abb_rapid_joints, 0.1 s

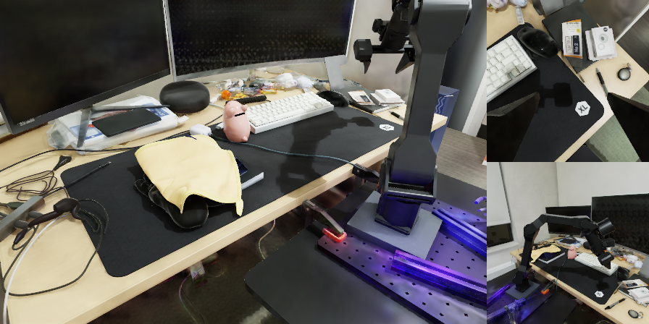R joints -64 109 101 -55 -5 -10, 415 216 164, 37 27 -89, 59 -80 0, 86. Camera -550 -81 427, 65 55 -52, 65 -76 -1
MoveAbsJ [-64.4,109.5,101.2,-54.5,-4.9,-9.6], vmax, fine, tool0;
g_MoveTo 86.0;

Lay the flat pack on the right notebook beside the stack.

MoveAbsJ [-64.6,105.0,98.2,-55.7,-4.7,-9.3], vmax, fine, tool0;
g_MoveTo 85.6;
